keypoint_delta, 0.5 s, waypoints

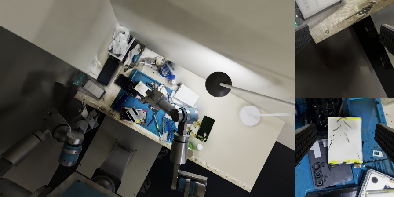R -27 1026 108, -42 82 40, 65 -4 76, 72. L -309 950 -16, -16 95 25, 51 30 -81, 85. Camera 1098, 0 100 5, 100 0 0

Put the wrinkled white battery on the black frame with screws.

R511530498496498497503498503 L502499501504501496500498504
